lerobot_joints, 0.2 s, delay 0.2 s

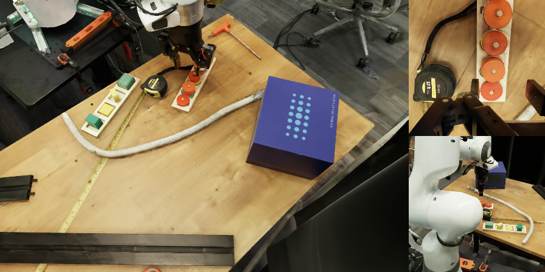R joints 8 17 -1 -129 1 148 79, 541 72 102, 1 2 -100, 95 32 1, 51. Camera 878 -259 644, -29 34 -89, 76 65 0
{"j1.pos": 8.4, "j2.pos": 17.1, "j3.pos": -0.9, "j4.pos": -129.5, "j5.pos": 0.6, "j6.pos": 148.0, "j7.pos": 79.1, "grip.pos": 65}

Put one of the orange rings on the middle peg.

{"j1.pos": 8.9, "j2.pos": 17.5, "j3.pos": -1.2, "j4.pos": -128.7, "j5.pos": -0.7, "j6.pos": 146.7, "j7.pos": 80.8, "grip.pos": 65}
